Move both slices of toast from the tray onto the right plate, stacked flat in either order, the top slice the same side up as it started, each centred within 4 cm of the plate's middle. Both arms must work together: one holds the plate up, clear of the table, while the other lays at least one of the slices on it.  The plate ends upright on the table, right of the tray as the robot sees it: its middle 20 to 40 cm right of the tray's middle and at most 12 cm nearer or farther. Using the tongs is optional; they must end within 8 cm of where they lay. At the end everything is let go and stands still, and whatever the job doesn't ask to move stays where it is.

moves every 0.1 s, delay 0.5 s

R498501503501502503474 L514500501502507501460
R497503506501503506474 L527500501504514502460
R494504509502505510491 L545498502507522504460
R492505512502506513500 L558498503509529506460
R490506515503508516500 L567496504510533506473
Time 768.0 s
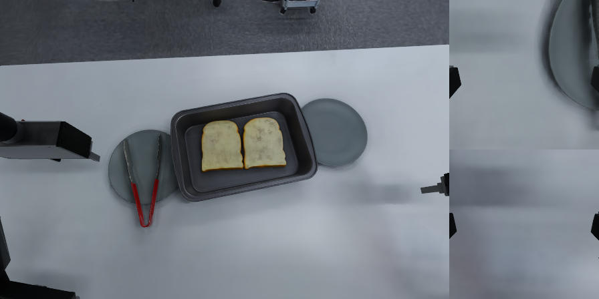C573 R620632266499600502600501499082e632621204 L414633285500600502600500501082e406616216

R488507517504509517500 L570495504511535506490
R487508517504509518500 L571493505511535507500
R487507517504509519500 L571492505511535507500e513494513
R488507517504509519500 L571491506512536506500e514492515
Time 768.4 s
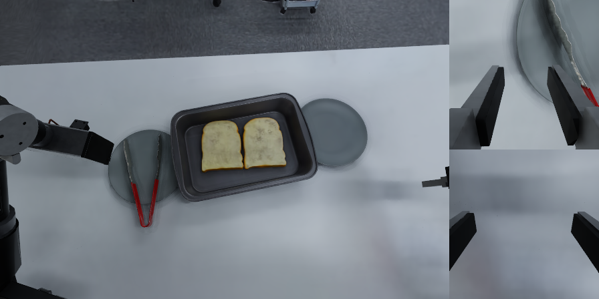C573 R618633270489599506599512494057e629622203 L428632287497599511597506477018e408616216

R487507518504509519500 L570491506512535506500
R487507518504509519500 L566492505511533507500
R487507518504509519500 L564494504510532507500
R487508517504509518500 L546504500506521504500e520502499
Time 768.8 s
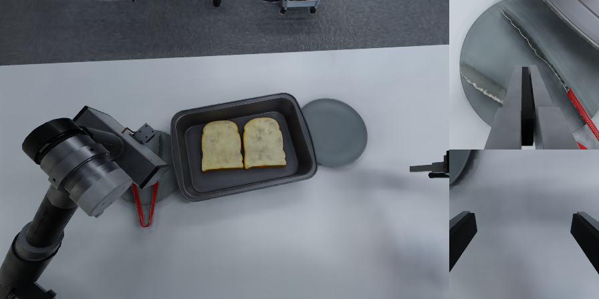C573 R613635279465592516591537484057e621623201 L458629289498596529572521434000e411615220

R487507517504508518500 L529514495503510502500e521512484
R489506514503507515500 L516517492500504501500
R491505512503506513500 L507512494
R493504508503504510500 L503508496e510510486
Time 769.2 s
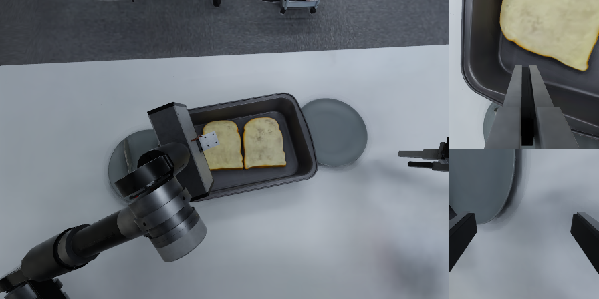C573 R607638287444578529574563476057e612624198 L487626293508590544529540413000e416611226

R496503506502503507500 L502506497e512511484
R499501502500501503500 L502504497
L500501498
L500501498
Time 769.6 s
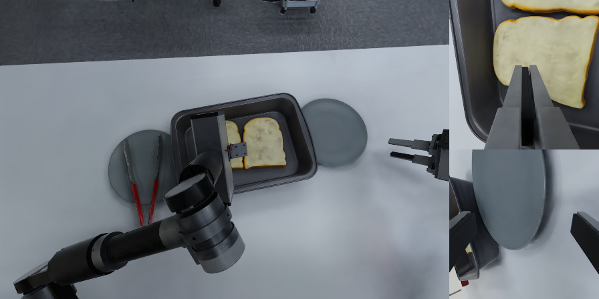C573 R602640295432560541554580472057e603624196 L499629292512588546514545412000e422612224

L500501498
hold
hold
hold
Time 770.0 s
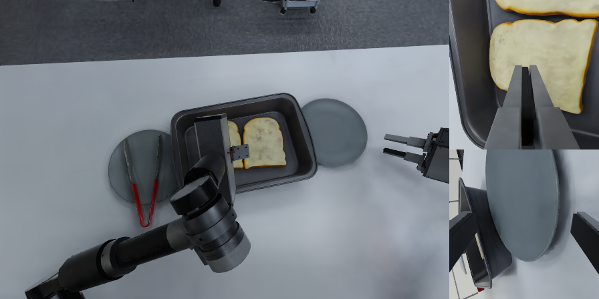C573 R600641297429554545546584472057e600624196 L500631291512588547513545412000e426614221

hold
R497505501 L499507493495500502500
R494509501 L498515486490500505500
R492511501 L499524480486501507500
R491512501 L499531477484501508500
R490511501 L499535481486500506500e514502494
R490510502 L500538486489500505500
R489508504501499501500e500502494 L500532491494500503500
R488507505e501502495 L500523496
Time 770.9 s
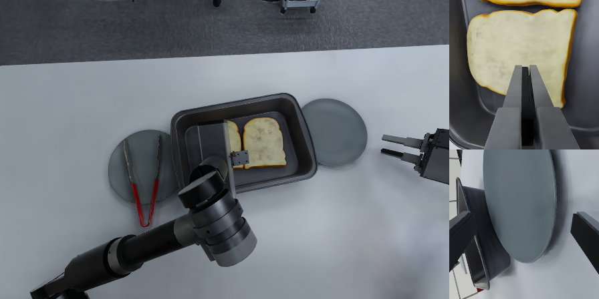C573 R600643297429553545545585472057e600624195 L499636287507593537511536407000e428614220

R487505504 L499512505
R488502506 L498504512
R489501506 L499502511
R490500506 L499502508
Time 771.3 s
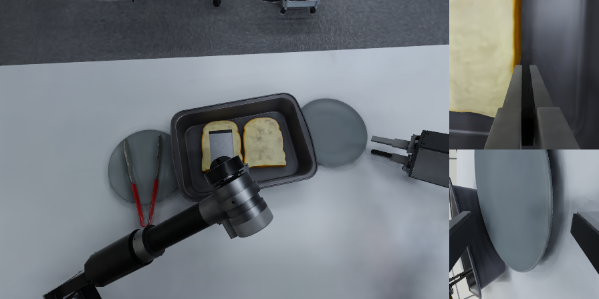C573 R595647298428553545545585472057e598624194 L498651280499598519508519402000e433615219

R494500503 L499500504
R498500501e507503495 L500498502
Re509504494 L500492501
L500486501501500500500
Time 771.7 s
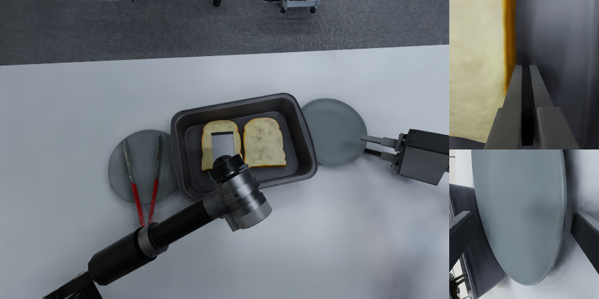C573 R591650300428553545545585473057e597624193 L499656282499598518508518402000e433615219

L500480504504500500500
L500476505507500501500
L500472508510500501500
L500470511513500501500
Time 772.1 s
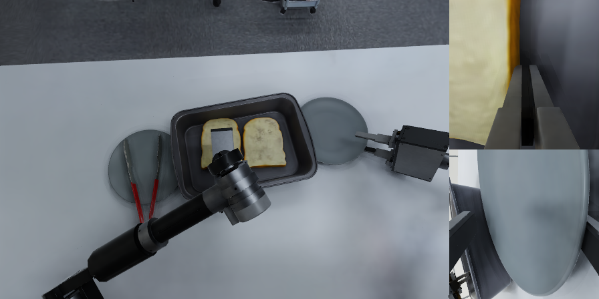C573 R587649302427552545545585473056e597624193 L498655283499598518508518402000e433614220

L499471515513500501500
Re506502496 L499473517512501501500
Re507503495 L499477520511500500500
L498481521510500500500
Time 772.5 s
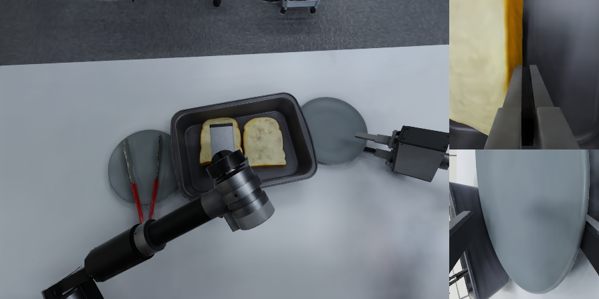C573 R588649302427552545545585473056e598624192 L498647285498597525508525404000e433613222

L498490512505500501500e503500499
L499497503e506502496
L502500499
hold
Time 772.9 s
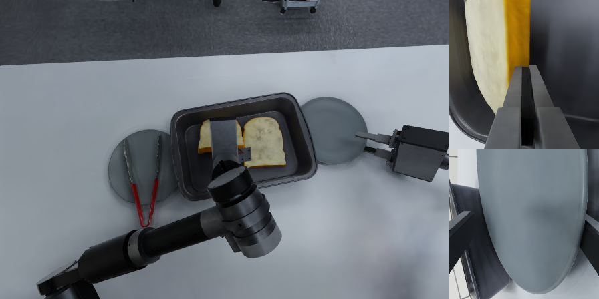C573 R588649302428552545545585473056e599625192 L498635291497591542507542410000e431611224

hold
hold
hold
R504500498500500500460 L500500500501500500540
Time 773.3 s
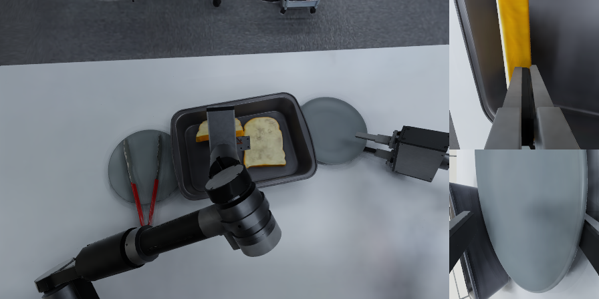C573 R588649302428552545545585473056e599625192 L497630297496587549507549413000e431611225

R507500496500500500460 L500499500502500500540
R508500497500500500468 L500500501507500500526
R507500497500500500480 L500501503512500501506e495514481
R505500498 L499504503517500502500e493520472
R504501498 L500505502520500501500
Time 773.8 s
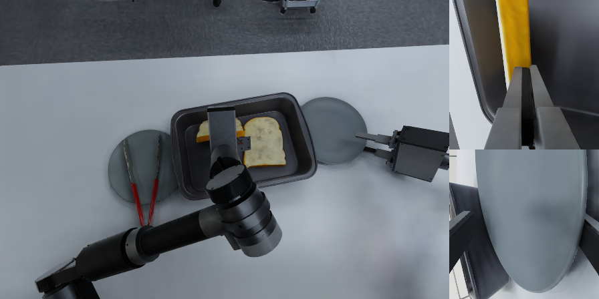C573 R588649302428552545545585473044e600625192 L497631296496587549507549413009e431611225

R503500499 L499504502519500502500
L499503503518500502500e490517471
R508498502 L500497501516501501500e498517467
R515496504 L499496496511500501500
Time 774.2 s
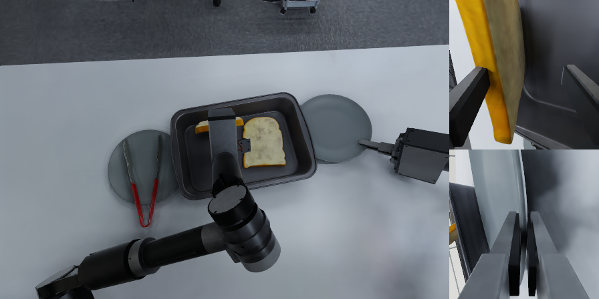C573 R590650300427553544545585473003e601625191 L498630298495579561507561421045e430614221

R518488504503500505498 L500496497507500501500
R517478505506500509498 L501499496504501500500e506509477
R511480504505501508498 L500505498499500500500e514511472
R504484502504501506498 L500513499494499499500
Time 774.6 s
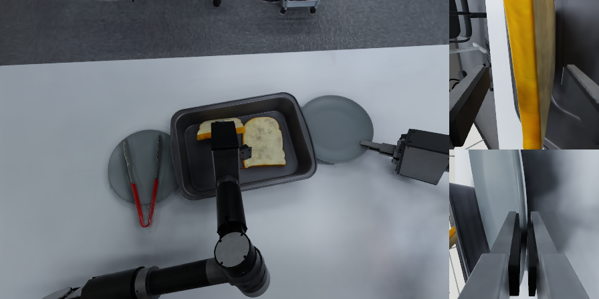C573 R592650300427553544545585472003e602625191 L498631300494559580505581441045e425620211

R501492500503500503498 L501515500491500499500
R501498500 L501518497489500499500e518503485
L500513497492500499500e518504482
L500510496495500499500
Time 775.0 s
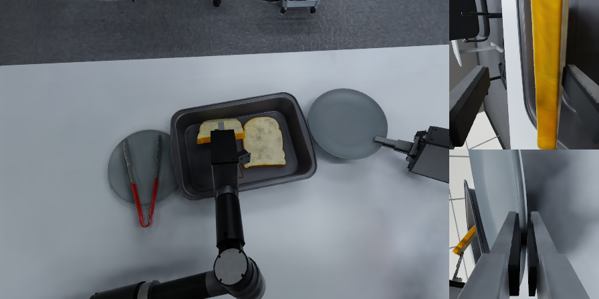C573 R598644301424545547538590477003e606625194 L497630299493552585504585448045e425624203

L500504499
hold
hold
hold
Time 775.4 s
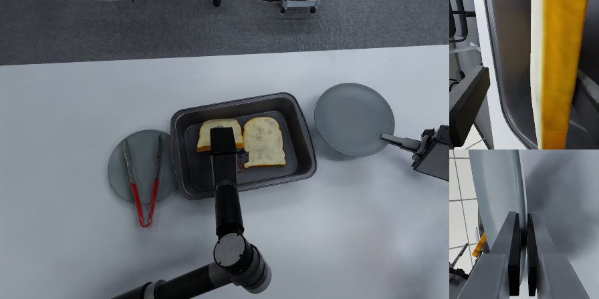C573 R600641301422540548535592479003e606625194 L497636299494563578505578437045e431625198

hold
L500499500500500500463
L501499499500500500463
L501499500500500500487
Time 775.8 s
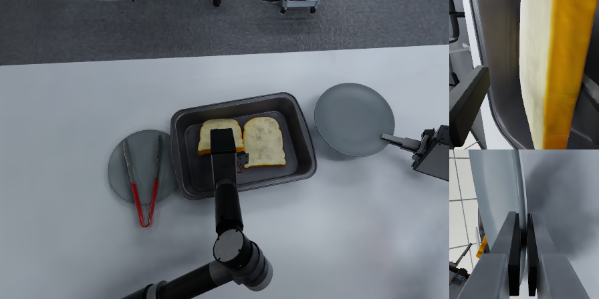C573 R600641301422540548535592479003e606625194 L497638298494565576505576435045e433626196

hold
L502488499501500500500e508501494
L504476498503501500500e510500496
L517465499504505499500
L528459501504510500500
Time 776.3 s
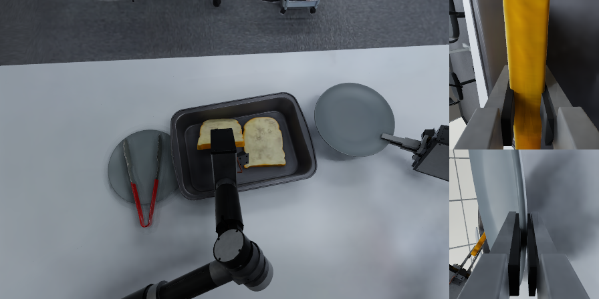C573 R600641301422540548535592479003e606625194 L497638298494565576505576435010e434626196

L542461505504514499500
L552467507504517499500
L557474509504519499500
L558480510503519499500
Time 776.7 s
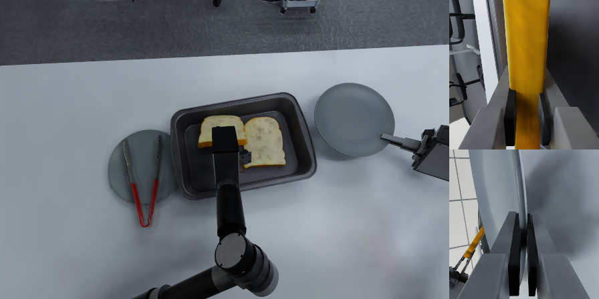C573 R600641301422540548535592479003e606625194 L499632297495564577504577437009e436625196

L559487510502519500500
L561490511502520500500
L560495511501520500500
L560498511501520500500
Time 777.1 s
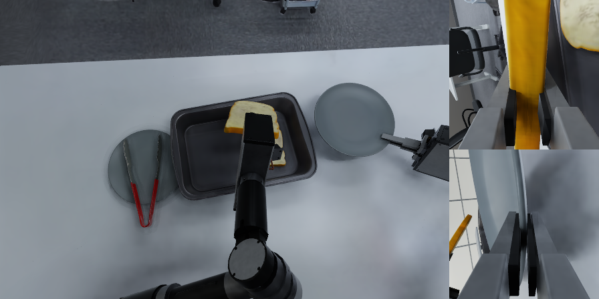C573 R600641301422540548535592479003e606625194 L517618299513559580491581442009e441621204

L559503512501520500500
L558507512501519500500
L551513511501517500500
L545517509501515500500
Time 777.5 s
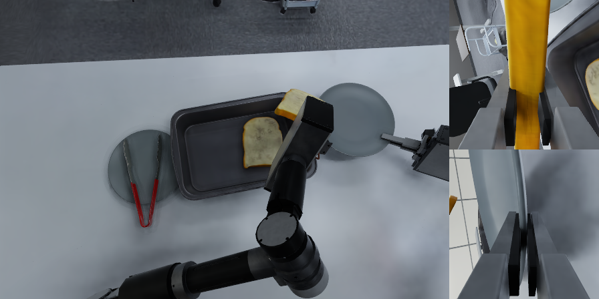C573 R600641301422540548535592479003e606625194 L544613303537557573474582449009e446615214

L528518507500509500500
L514516504500504500500
L505510501
L501503500
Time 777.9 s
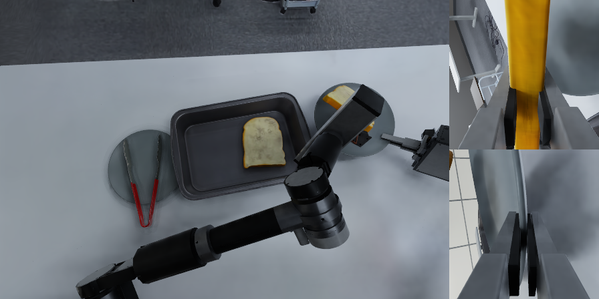C573 R600641301422540548535592479003e606625194 L569616307558556559461583460009e450606224

hold
hold
L499504499500500500540
L497508497500500500540
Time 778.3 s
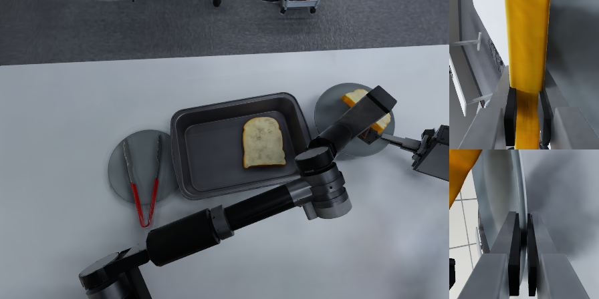C573 R600641301422540548535592479003e606625194 L579624310564556552457583465009e454601229

L494514495500500500523
L492519494500500500506
L491520493
L491517492
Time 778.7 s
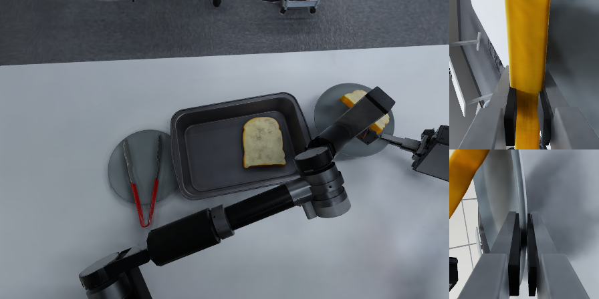C573 R600642301422540548534592479003e606625194 L579624310565556552457583465021e453601228

L489510491e494513486
L487504490e493514485
L485495487
L482489485
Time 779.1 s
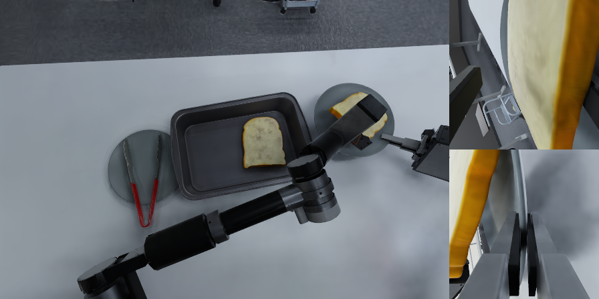C573 R600642301422540548534592479003e606625194 L577629308565555552457583466055e451604226

L477484487495493500500
L472482490491486501500
L463485489486476501500
L457489488481469501500
